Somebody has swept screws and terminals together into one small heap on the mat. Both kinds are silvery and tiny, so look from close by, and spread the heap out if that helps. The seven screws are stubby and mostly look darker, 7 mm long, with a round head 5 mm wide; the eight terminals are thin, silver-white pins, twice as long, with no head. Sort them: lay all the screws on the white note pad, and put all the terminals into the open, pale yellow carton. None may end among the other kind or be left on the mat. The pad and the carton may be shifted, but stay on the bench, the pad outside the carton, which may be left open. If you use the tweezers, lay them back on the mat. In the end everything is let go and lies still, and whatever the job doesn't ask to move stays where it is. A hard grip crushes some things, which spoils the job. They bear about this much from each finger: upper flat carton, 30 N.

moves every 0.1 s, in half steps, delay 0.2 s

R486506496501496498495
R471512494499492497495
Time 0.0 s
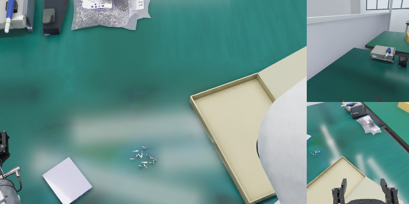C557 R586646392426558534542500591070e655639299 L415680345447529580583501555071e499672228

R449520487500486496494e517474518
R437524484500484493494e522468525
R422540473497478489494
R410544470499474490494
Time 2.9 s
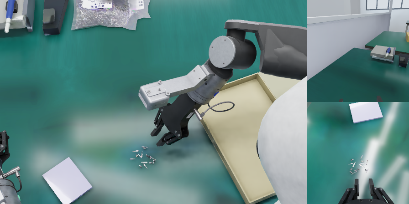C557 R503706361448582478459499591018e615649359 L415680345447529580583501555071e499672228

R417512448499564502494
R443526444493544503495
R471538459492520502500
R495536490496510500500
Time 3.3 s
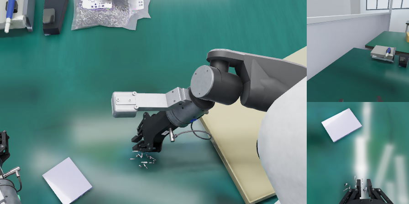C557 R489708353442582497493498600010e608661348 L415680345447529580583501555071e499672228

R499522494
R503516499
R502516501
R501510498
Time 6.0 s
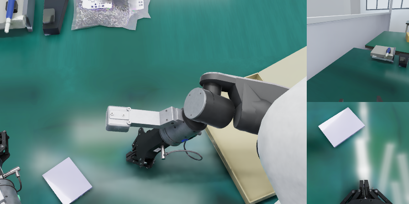C557 R488715352442582499498500600001e605666341 L415680345447529580583501555071e499672228

R503504499500500500507
R503504499
R503504499
R503504499
R503490499498498499500
R503476499498496499500
R518452509502484501500
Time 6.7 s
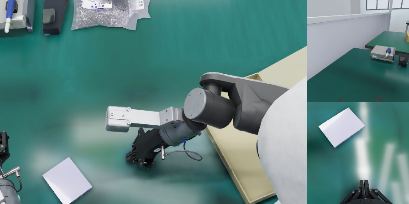C557 R489715351443582498497501600001e606665343 L415680345447529580583501555071e499672228

R532432513503474502500
R573446531506466501500
R603466535505460503500
R627488546506460499500
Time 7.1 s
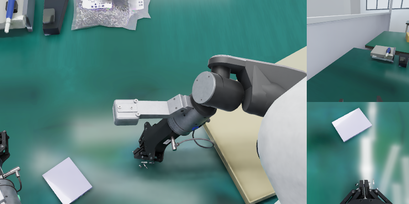C557 R496705351444581486479502598001e614656351 L415680345447529580583501555071e499672228

R629496542504460498500
R630500541503460499500
R630502541503460499500
R630504541504460498500
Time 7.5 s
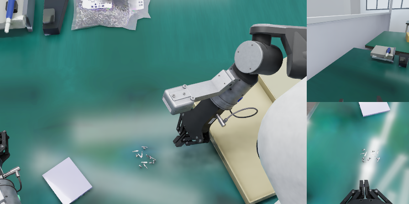C557 R521703357449581470450501586001e631637359 L415680345447529580583501555071e499672228

R628504537504460498500
R599526530504466498500
R572546524501472498500
R534544509500482500500
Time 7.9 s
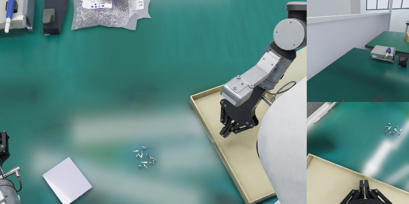C557 R546706364461582459427500568001e640625361 L415680345447529580583501555071e499672228

R507536504500494500500
R494516499
R494502501
R495496504
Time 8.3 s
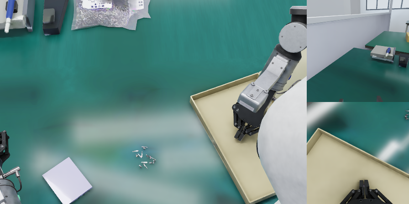C557 R551714364465582455422501563001e639626360 L415680345447529580583501555071e499672228

R494496501
R494496501
R494494501
R494496501
R497498501
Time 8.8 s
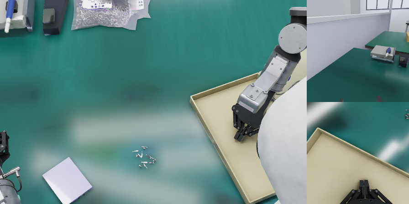C557 R551714365465582455422501563001e639627360 L415680345447529580583501555071e499672228

hold
hold
R500498500500500500514
R500498500500500500512
R500478500500498500508
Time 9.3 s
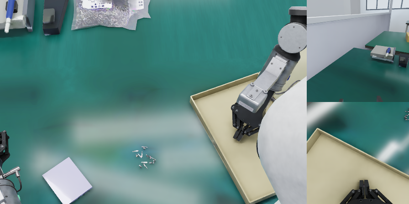C557 R550713365464582455422500562005e639626360 L415680345447529580583501555071e499672228

R500458500
R463450491502496501500
R431450478502492501500
R390466465501490503500
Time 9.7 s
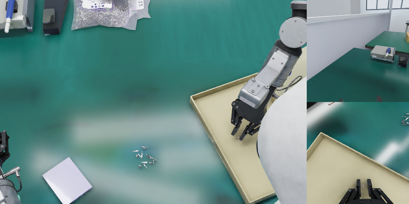C557 R549707364466582455421501561013e637627361 L415680345447529580583501555071e499672228

R373486462501490503500
R362492453498488503500e391560529
R364492454498488503500e382542531
R365496459501488503500
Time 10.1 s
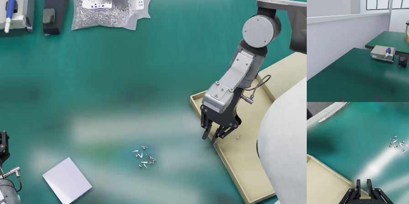C557 R526704356469582452417501556013e622638364 L415680345447529580583501555071e499672228

R366498457501488503500
R386514460499490502500
R405530467499492502500e401504505
R448540482e442492506
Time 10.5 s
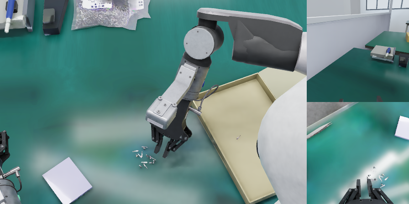C557 R501705348472582450413500549013e601645367 L415680345447529580583501555071e499672228

R482538496
R498530499
R499520497
R502516497e494484513
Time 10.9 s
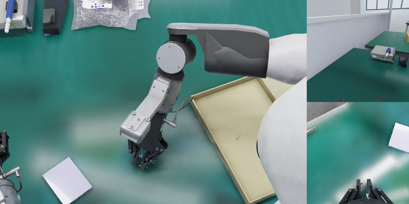C557 R494712346472582450412499548013e591645368 L415680345447529580583501555071e499672228

R502516497e493478515
R505510508
R503504507
R504504505
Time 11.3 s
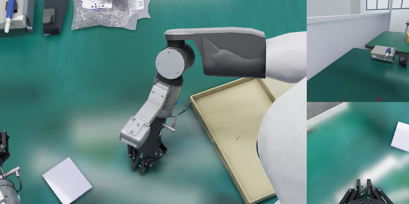C557 R494714345472582449412500548013e590643369 L415680345447529580583501555071e499672228

R503504502
R503504502
R503504502
R503504502
R503504502
R503504502501500498495
R503504502501500498495
R503504502501500498495
R502502501500500500495e499492506
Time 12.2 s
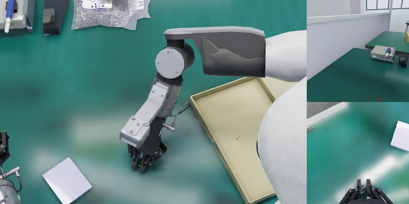C557 R494714346472582450412500548007e590643369 L415680345447529580583501555071e499672228

R502502501500498500495e497492505
R502502501501498498495
R500502500500500500495
R500502500500500500507
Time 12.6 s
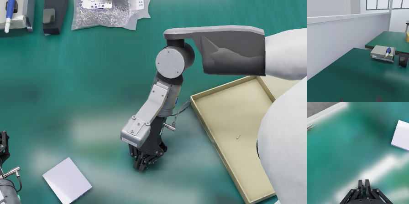C557 R494714346473582450412500547005e590642370 L415680345447529580583501555071e499672228

hold
R501488498
R501476498
R471462494499504502500
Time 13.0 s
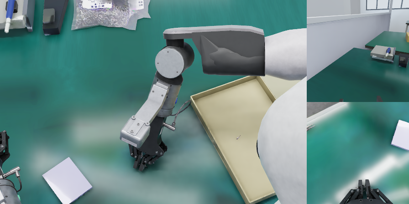C557 R495714346473582450412500547006e589642370 L415680345447529580583501555071e499672228

R442454488499508502500
R405464474500510504500e430488499
R383480468500512504500e409492488
R376490465499512502500
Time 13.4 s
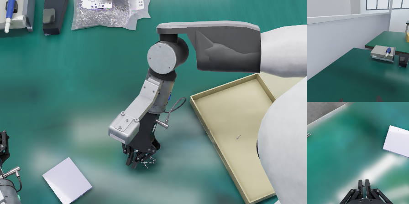C557 R485708344470582452415501553006e583641369 L415680345447529580583501555071e499672228

R375492463499512502500
R391500468499510502500
R409510472501508503500
R446520485
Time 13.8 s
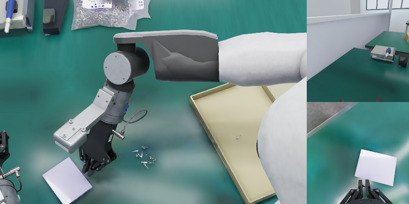C557 R462709339466582454420501560006e566641364 L415680345447529580583501555071e499672228

R476522490
R492514497
R496504495
R495496497
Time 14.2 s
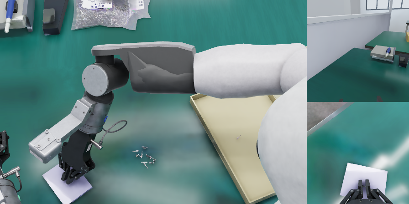C557 R456713337465583456422500562006e557641359 L415680345447529580583501555071e499672228

R495496497
R495496497
R495496497
R495496497
R497496498
hold
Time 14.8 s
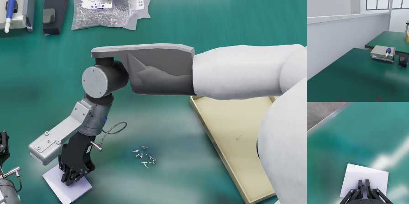C557 R456713337465582456421500562006e557641359 L415680345447529580583501555071e499672228

hold
hold
hold
R500500500500500500514
R499500502500500500506
